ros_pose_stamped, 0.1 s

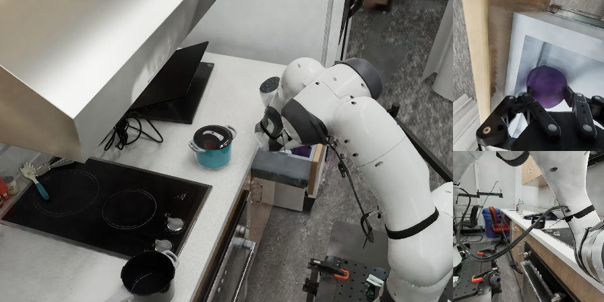R 347 -569 79, -29 -31 -90, 90 23 -37, 55. Camera 195 696 1176, 24 -71 -66, -95 -31 0
pose: {position: {x: 0.3471, y: -0.5694, z: 0.0795}, orientation: {x: -0.583, y: -0.782, z: 0.218, w: 0.025}}
gripper: {position: 0.0546}

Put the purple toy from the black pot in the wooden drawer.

pose: {position: {x: 0.3468, y: -0.5692, z: 0.0802}, orientation: {x: -0.583, y: -0.782, z: 0.219, w: 0.025}}
gripper: {position: 0.0819}
